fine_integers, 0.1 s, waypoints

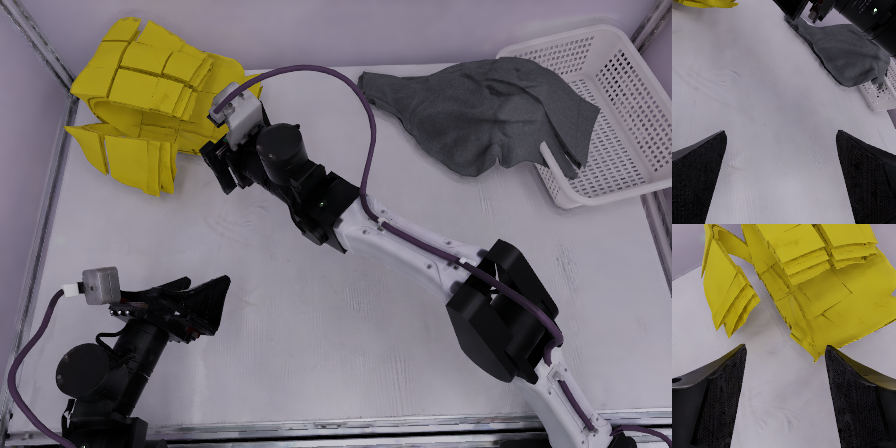R 470 205 186, 67 73 -17, 74 -68 0, 63. L 255 230 166, 94 -33 -12, -19 -77 61, 88. Camera 35 32 856, 40 0 -92, -3 -100 -1
47022,20496,18624,-19012,-8369,-15953,6297,25470,22973,16606,19432,3131,15320,8800

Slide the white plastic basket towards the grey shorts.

45627,18186,20743,-18524,-8108,-16360,6411,25474,22974,16632,19425,3128,15327,8800
